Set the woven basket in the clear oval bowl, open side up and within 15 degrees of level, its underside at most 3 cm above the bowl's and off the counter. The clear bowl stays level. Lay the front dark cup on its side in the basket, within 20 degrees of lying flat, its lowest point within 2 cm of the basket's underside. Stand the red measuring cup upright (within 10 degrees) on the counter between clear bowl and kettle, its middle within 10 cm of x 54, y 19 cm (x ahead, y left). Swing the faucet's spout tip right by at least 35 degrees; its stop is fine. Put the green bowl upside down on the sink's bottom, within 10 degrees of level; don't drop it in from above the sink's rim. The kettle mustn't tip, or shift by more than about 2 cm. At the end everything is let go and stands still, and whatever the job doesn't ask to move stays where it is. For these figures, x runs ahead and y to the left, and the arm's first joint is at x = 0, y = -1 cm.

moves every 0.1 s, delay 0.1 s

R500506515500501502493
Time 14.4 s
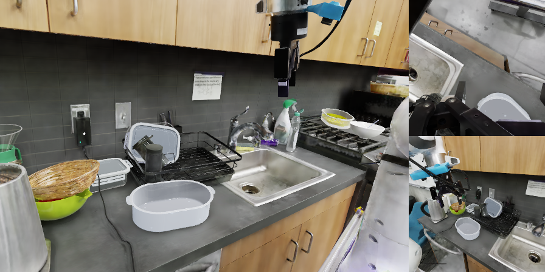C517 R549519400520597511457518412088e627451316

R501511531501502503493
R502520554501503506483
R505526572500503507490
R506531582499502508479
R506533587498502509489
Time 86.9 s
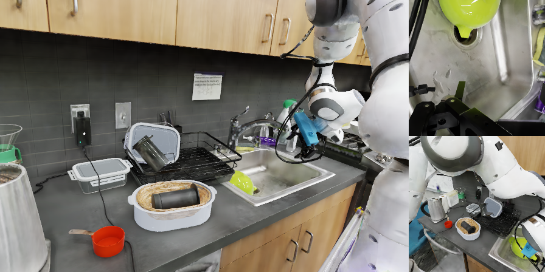C517 R600591514464576554474436572088e579462406

hold
hold
hold
hold
hold
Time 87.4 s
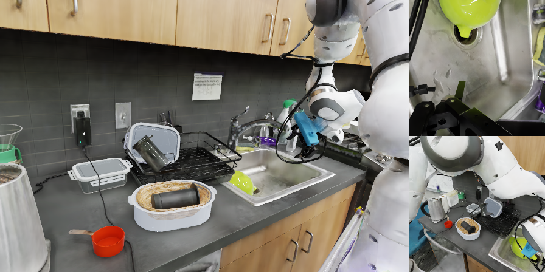C517 R600591514464576554474436572088e580462406

hold
hold
hold
hold
hold
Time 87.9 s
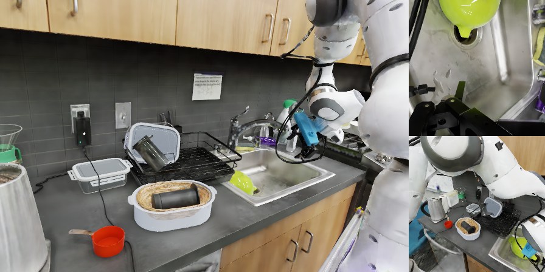C517 R600591514464576554474436572088e580462406

done
